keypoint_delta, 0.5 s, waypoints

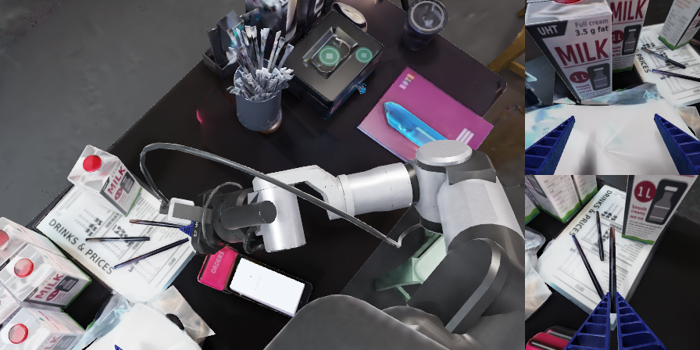R -161 959 218, -71 70 7, 8 -1 100, 9. L -304 927 -49, -48 59 65, 79 -3 61, 103. Camera 1038, 0 95 32, 100 0 0

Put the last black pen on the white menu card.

R431553519500498495496498477
